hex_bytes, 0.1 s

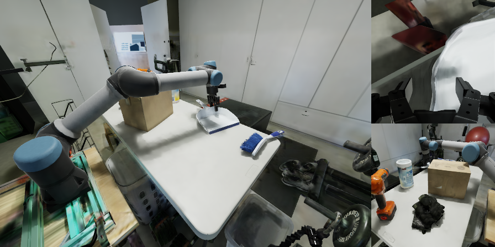R 191 400 839, 14 96 -23, 28 -26 -92, 56. Camera 447, -1 53 85, 100 2 0

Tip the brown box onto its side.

7FC80D7D380A801801000
